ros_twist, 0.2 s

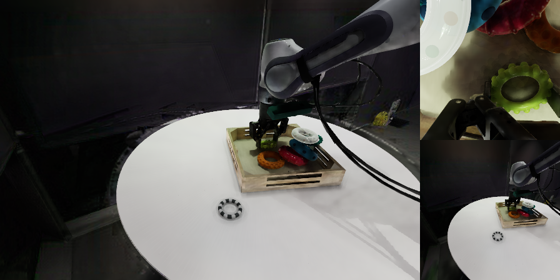R 733 86 17, -3 1 -100, 18 98 0, 66. Camera 270 568 406, 77 -41 -49, -48 -87 -4

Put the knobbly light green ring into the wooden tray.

twist: {linear: {x: 0.000, y: 0.000, z: -0.003}, angular: {x: 0.01, y: 0.01, z: 0.01}}
gripper: {position: 0.026}
